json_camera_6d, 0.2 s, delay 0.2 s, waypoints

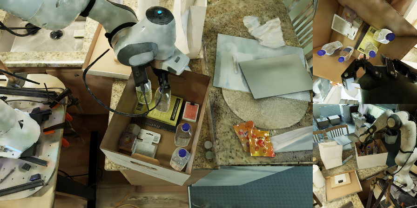R 22 -72 851, 3 44 90, -22 -87 43, 57. Camera 976, 1 -45 -89
{"arm": {"position": [0.022, -0.072, 0.851], "rotation": [-0.974, 0.216, -0.069, -0.224, -0.873, 0.434], "gripper": 0.057}}

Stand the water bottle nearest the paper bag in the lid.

{"arm": {"position": [0.024, -0.069, 0.861], "rotation": [-0.963, 0.254, -0.085, -0.266, -0.863, 0.430], "gripper": 0.057}}
